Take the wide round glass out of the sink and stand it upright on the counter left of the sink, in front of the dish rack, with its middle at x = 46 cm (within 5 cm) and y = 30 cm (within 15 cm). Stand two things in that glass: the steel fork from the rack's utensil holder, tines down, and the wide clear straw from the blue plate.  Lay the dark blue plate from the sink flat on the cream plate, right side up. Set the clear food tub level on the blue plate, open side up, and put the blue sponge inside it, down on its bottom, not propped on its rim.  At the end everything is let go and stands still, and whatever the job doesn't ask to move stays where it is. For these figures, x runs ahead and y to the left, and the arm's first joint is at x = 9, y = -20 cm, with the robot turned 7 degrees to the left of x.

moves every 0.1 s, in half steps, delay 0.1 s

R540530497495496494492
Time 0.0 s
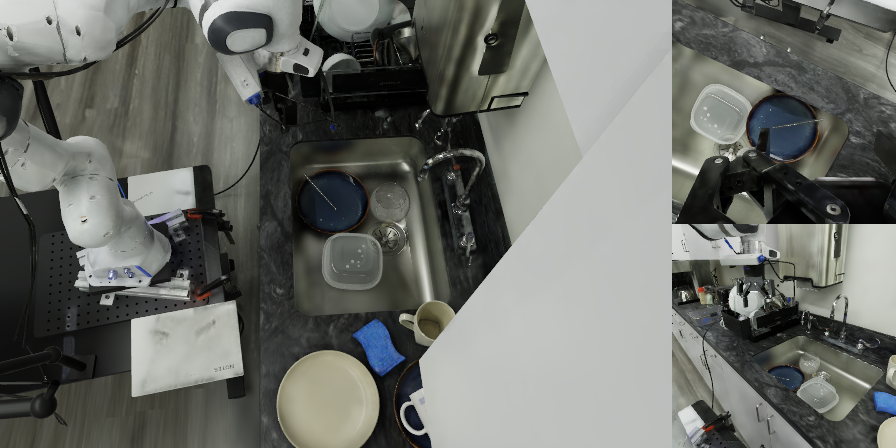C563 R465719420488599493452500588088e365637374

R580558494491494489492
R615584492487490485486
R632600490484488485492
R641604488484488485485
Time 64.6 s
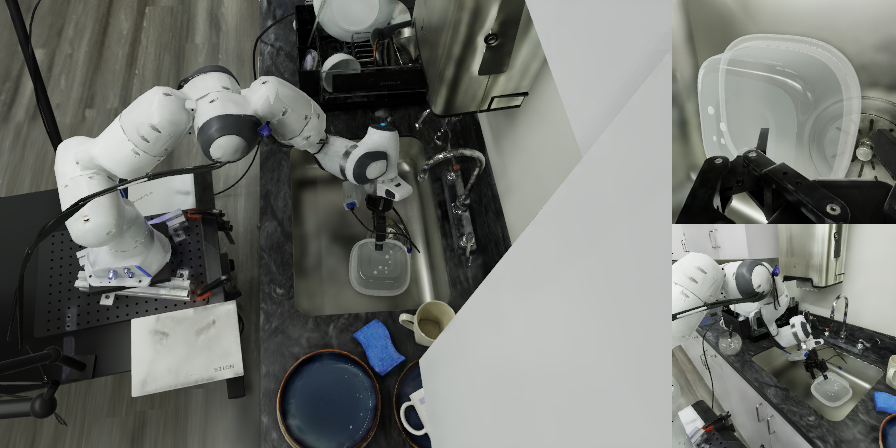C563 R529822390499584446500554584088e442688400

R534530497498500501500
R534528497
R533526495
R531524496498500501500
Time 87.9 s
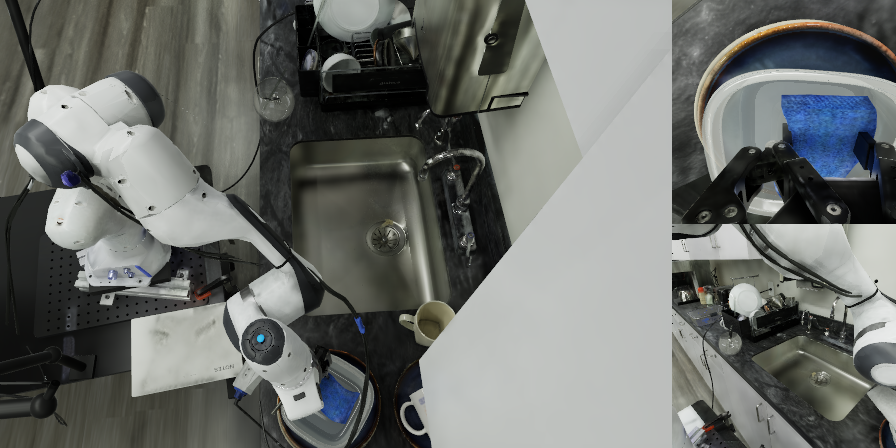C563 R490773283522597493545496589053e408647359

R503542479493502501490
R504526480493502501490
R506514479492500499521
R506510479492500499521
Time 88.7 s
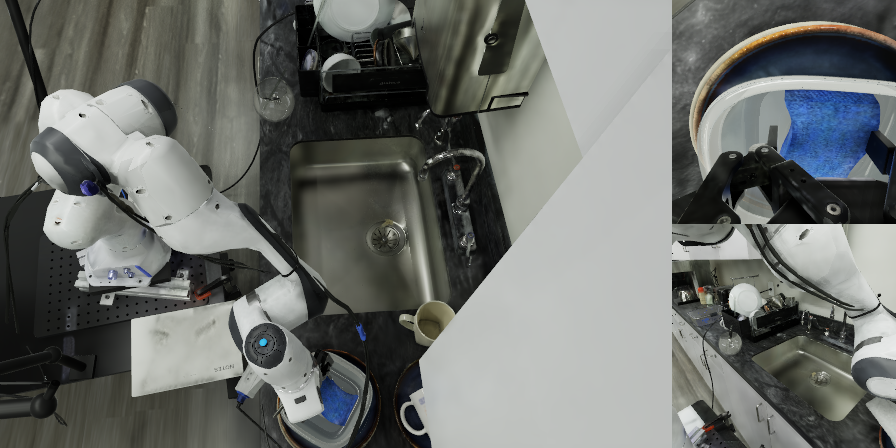C563 R490780281521597491545498589074e413650358

R502506493
hold
hold
hold
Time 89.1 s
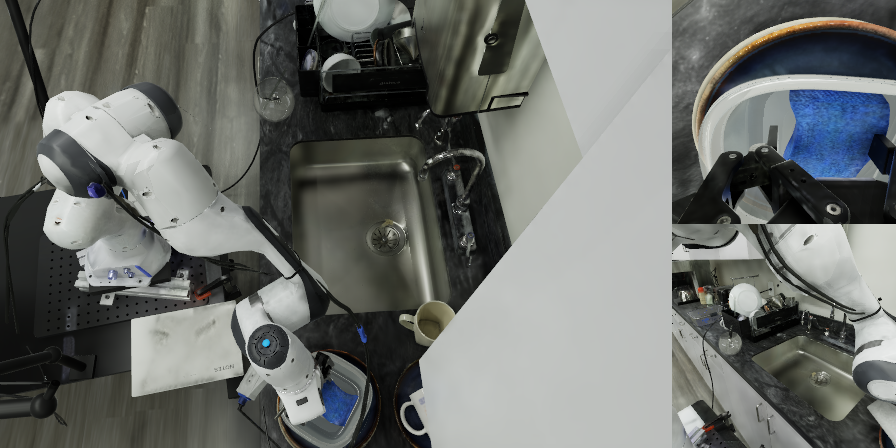C563 R491782280521597490545500589074e414651357

R500496503
R500498503
R498464504
R498432504
R497394505
R492368512
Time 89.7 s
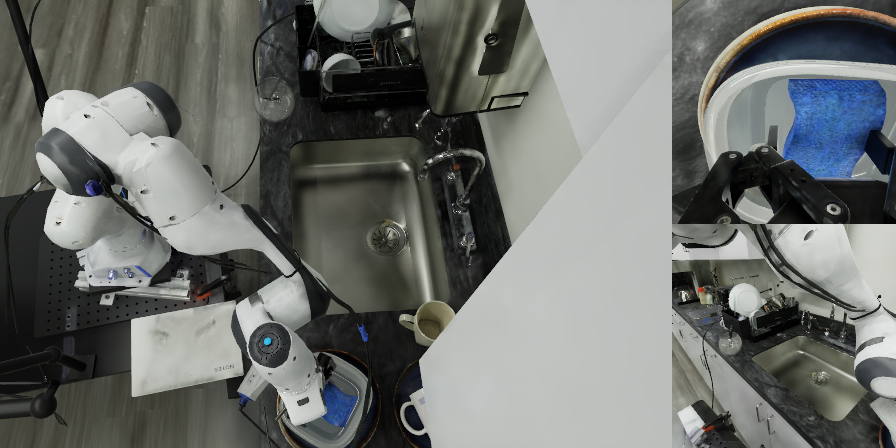C563 R492778278521597488546501589074e413650358

R489348518
R483338520506498500500
R482382521507500502500
R480432523507500502500
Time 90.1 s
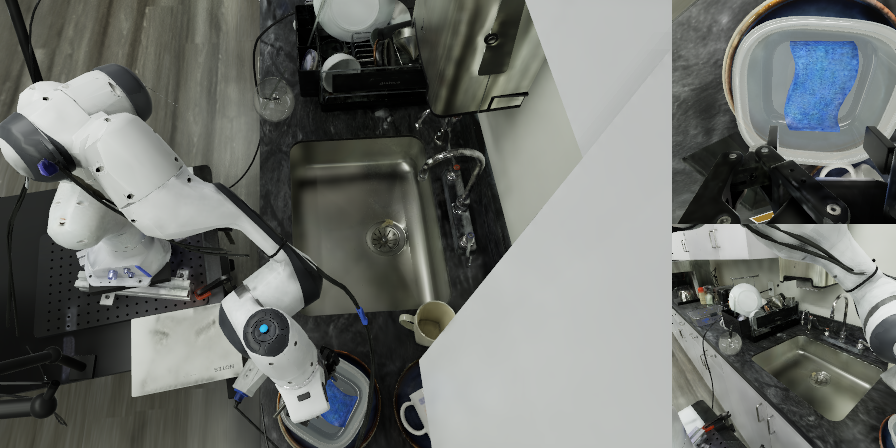C563 R493757277522597487546502589074e403645360

R480476520505500503500
R480500517504498505500
R482508516504498507500
R482506516502498506500
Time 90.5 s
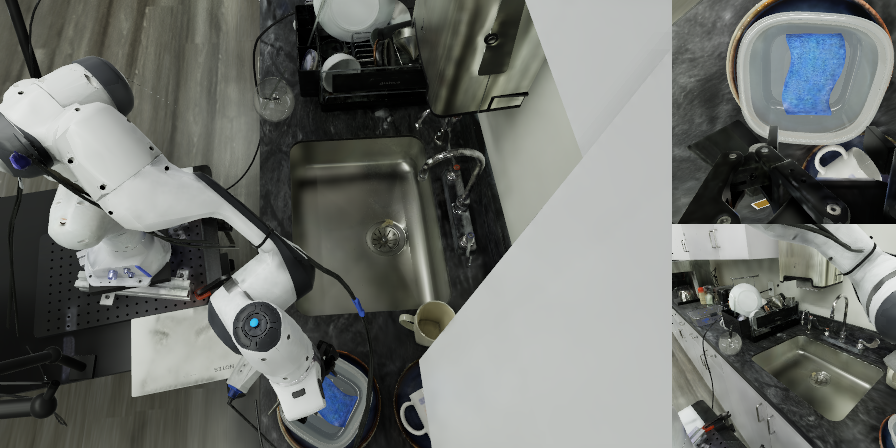C563 R493750278523596488546500589074e397642361

R485504513
R489500509
R492496507
R495494504
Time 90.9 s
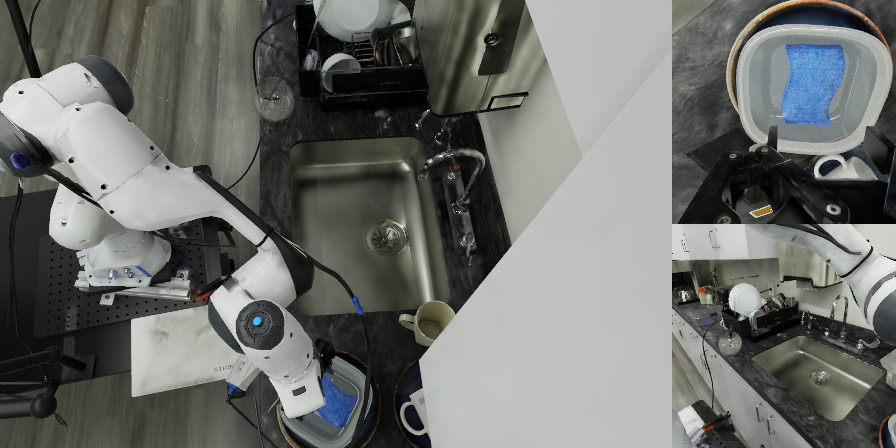C563 R491752279520597489546501589074e397642361

R498494504
R500496503
hold
hold
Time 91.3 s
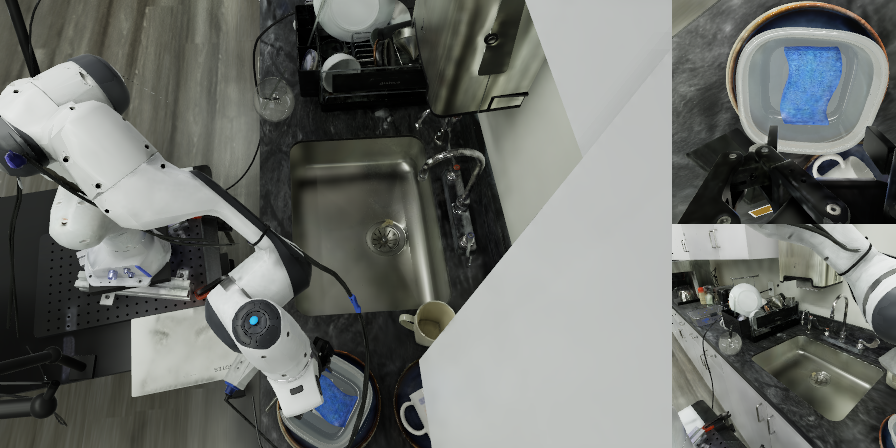C563 R491751280521597489546500589074e396642361

hold
hold
hold
hold
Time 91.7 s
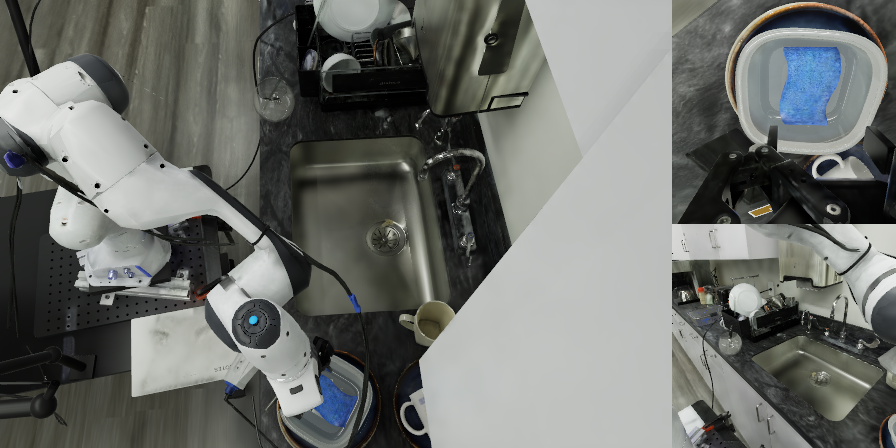C563 R491751280521597489546500589074e396642361

hold
hold
hold
hold
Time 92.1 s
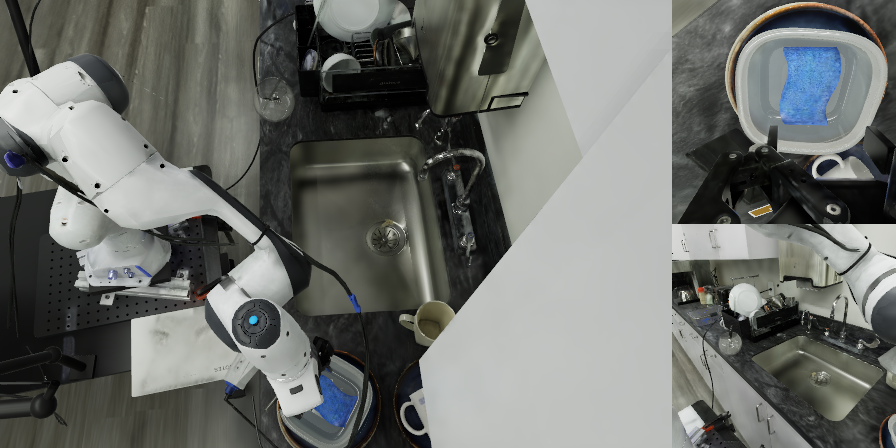C563 R491751280521597489546500589074e396642361

hold
hold
hold
hold
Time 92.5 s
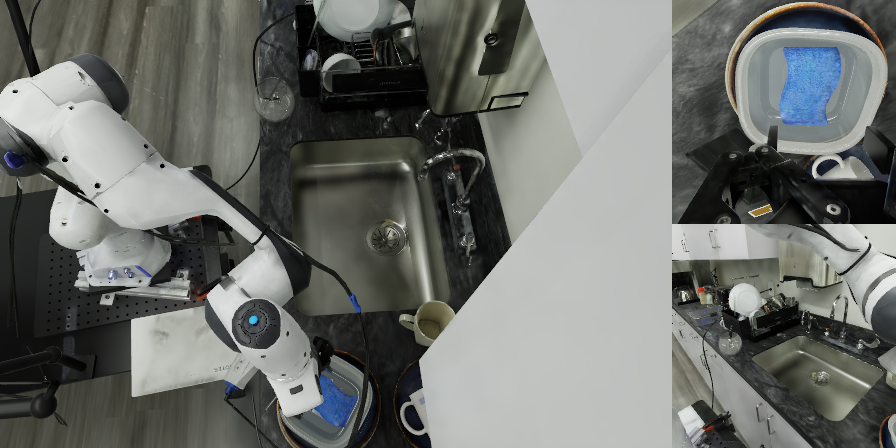C563 R491751280521597489546500589074e396642361

done
